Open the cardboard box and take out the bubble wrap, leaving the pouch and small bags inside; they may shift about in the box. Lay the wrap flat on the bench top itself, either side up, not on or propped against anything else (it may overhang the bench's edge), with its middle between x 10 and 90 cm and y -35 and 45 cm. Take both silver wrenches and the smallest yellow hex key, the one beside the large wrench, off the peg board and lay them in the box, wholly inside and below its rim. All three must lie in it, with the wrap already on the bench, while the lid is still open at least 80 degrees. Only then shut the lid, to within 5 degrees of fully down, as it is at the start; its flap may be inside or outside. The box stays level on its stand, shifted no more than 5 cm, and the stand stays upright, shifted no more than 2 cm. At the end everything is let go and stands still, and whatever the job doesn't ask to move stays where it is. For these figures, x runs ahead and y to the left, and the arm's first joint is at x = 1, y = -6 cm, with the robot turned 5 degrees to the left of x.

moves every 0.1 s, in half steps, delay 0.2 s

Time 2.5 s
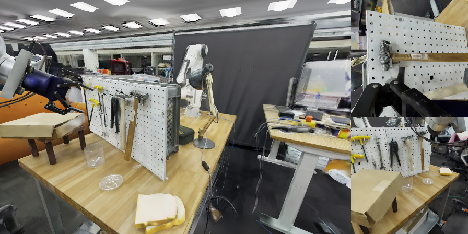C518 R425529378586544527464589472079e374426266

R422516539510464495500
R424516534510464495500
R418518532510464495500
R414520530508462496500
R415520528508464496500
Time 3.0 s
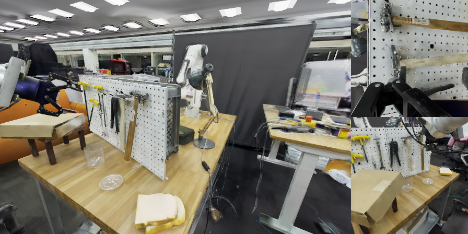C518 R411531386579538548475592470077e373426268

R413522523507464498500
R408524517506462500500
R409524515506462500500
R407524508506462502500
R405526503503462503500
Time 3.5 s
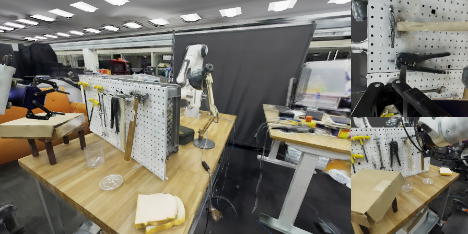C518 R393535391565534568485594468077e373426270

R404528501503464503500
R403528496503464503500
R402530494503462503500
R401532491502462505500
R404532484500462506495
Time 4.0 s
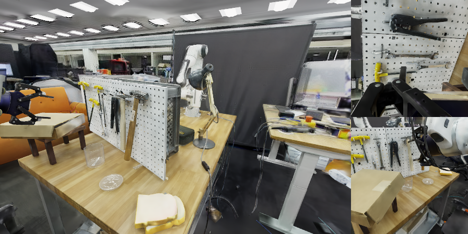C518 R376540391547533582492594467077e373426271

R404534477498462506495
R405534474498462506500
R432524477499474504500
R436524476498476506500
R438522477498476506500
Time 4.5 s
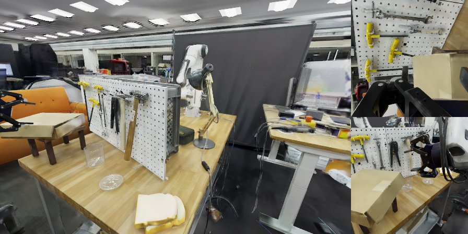C518 R360546389529534589497594465072e372426273

R438522477498474506500
R446520478498478506500
R454516481499482504500
R467510486499486504500
R472508490499488504500
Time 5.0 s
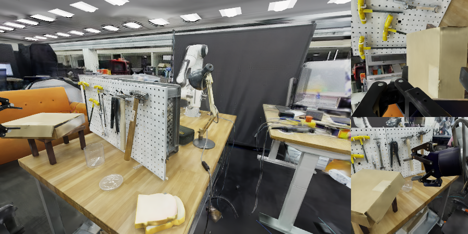C518 R349550385515536592501593463072e372427274

R474508490499488504500
R474508488499490504500
R474508488499490504500
R474508488499490504500
R474508488499490504500
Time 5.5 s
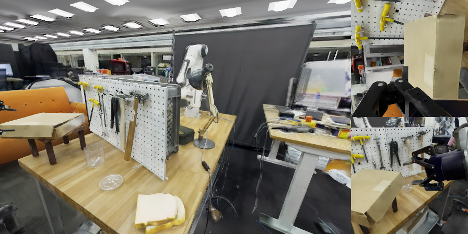C518 R345551384510537592502593463072e372427275

R478506490499490504500
R484504492501492503500
R488502493501494503500
R491500495
R493500495
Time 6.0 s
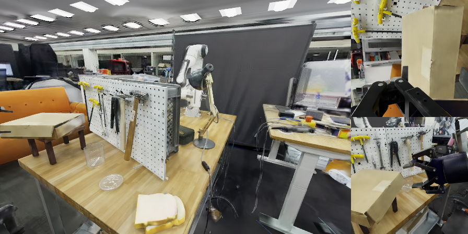C518 R343552383507537592503593462072e372427276

R493498495
R495498496
R497498497
hold
R502496501
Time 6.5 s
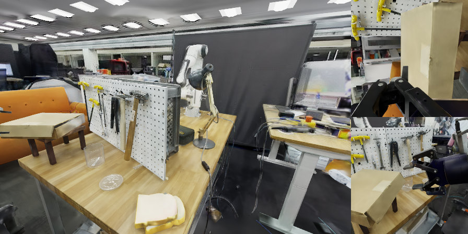C518 R342553382505538593502593462072e372427276

R502496501
R502496501
R502496501
R502496501
R502496501
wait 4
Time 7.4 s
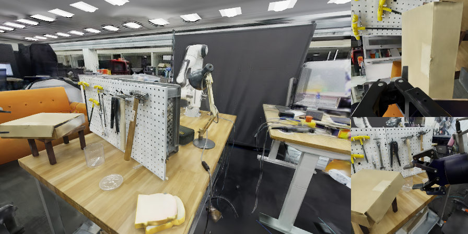C518 R342552382505537593503593463072e372427276

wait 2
R495518507506502500500
R491536514513502500500
R484566526518502502500
R478594537520502503500
R479608539516504504500
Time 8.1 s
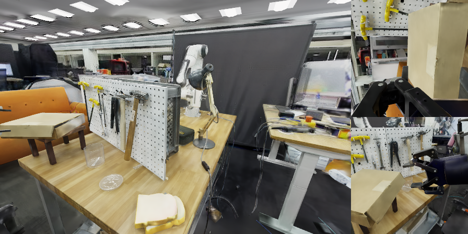C518 R341551384505527596503596472072e373429284

R484610556507506505500
R489604575500508504500
R494576585496508500500
R498550587495508496500
R501498560494506493491
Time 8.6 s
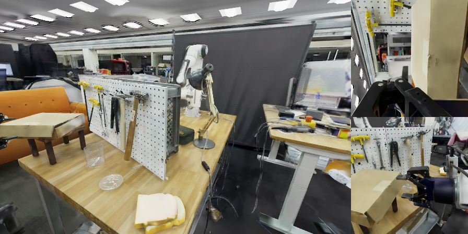C518 R338562391503517598499599483072e377437311

R503458533492504493491
R508420520490502492483
R515386518488502491490
R517362530486502491486
R520350539484504490494
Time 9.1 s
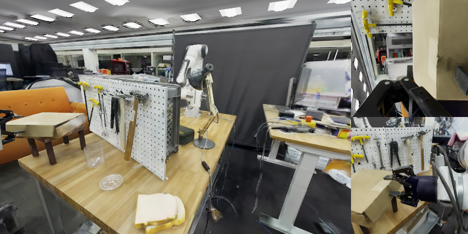C518 R335556400504520598497598480052e378437308

R518348556482504491494
R515354569482504491500
R512368588479502492500
R513384605477502494500
R511406621476502495500
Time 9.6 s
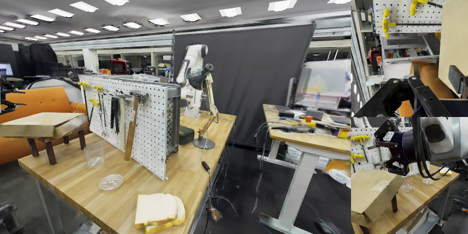C518 R335528410505527596500596473045e375427283

R507424632475502497500
R504452629475500499500
R500476626475500499500
R502496611477498500500
R502506611475498499496
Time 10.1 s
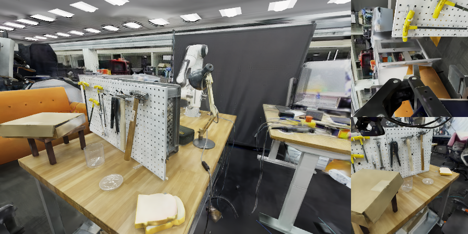C518 R335509429507536593502593464045e378427285

R503506614474496501500
R504506604476496502500
R504508610474496501500
R505514615472496500500
R503516601474496501500
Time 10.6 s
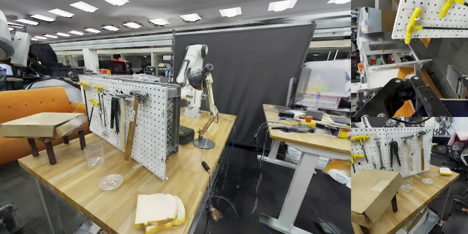C518 R335506444509546588502589453041e383431299

R506522606472494500500
R506526611470496500500
R506526600473496499500
R504532606470498500500
R502540611468498499500
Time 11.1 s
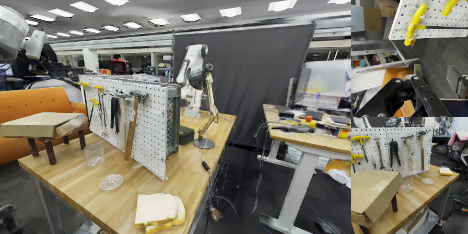C518 R334505457508558581502581442041e386436310

R504540599472498500500
R504548599472498500500
R508554601474498501500
R508556599474498501500
R509558597476498502500
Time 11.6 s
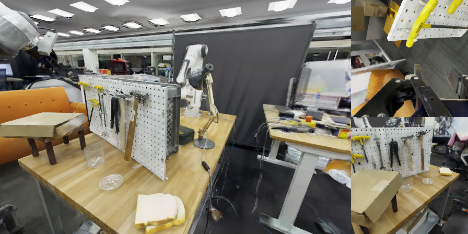C518 R333506472509569571503572430041e387447325

R511552574482498502500
R512548554487498501500
R515542535489498500517
R517536523491498501517
R518534520491498501514
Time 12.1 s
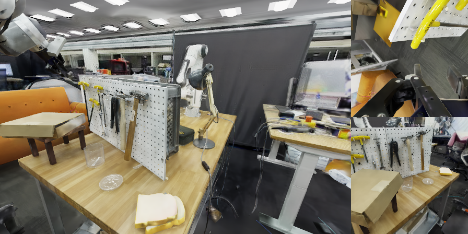C518 R332509481508574567503567426042e385457334

R520534516492498499505
R516530514492498499500
R511522510
R504512506
hold
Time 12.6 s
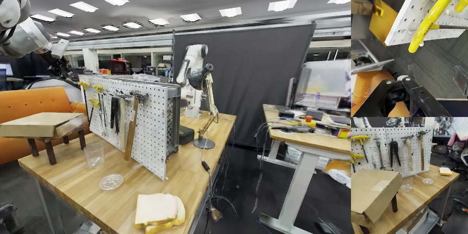C518 R334513483508576564503564424058e385461337

R497496497
R500494496
R501496496
R501482485501500498506
R501468473501500498506
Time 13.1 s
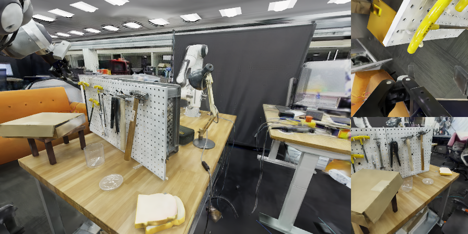C518 R333514484507577564503564423058e385462337

R500440449501500498516
R500416425501500498511
R503404405499502497509
R507402394
R513422400498502493500
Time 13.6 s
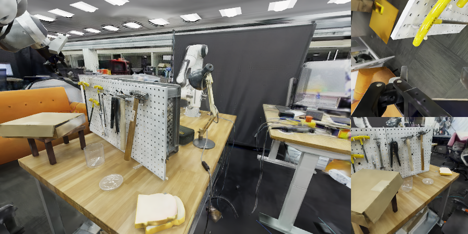C518 R331505480505576565503565424075e385457334

R517444414498502493500
R520478439498502493500
R522500459
R520512473
R518514481
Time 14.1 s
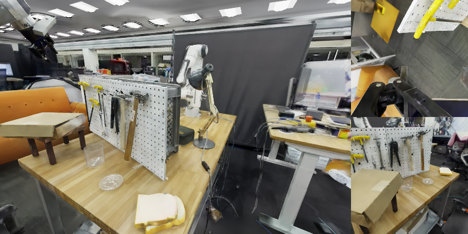C518 R329489468506576564503564423075e386446324

R514510484
R514506486
R510502489
R505498491
R500498496
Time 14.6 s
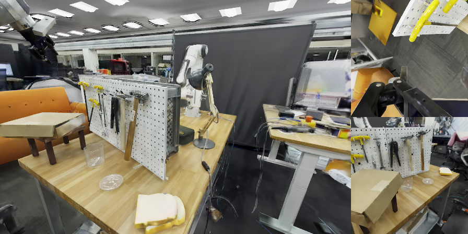C518 R332491466508577563504563422075e387444322

hold
hold
R497500503
R499500504
R500500504
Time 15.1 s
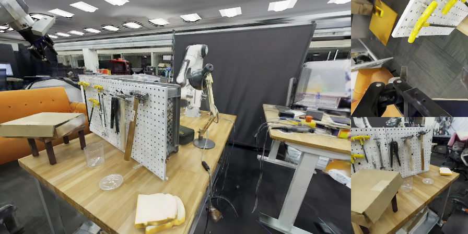C518 R332491465508577564504564423075e387443320

R500500504
R500500504
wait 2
R501508485504500501500
R504516465508500501500
R510526438511500500500
R517532414514500497500
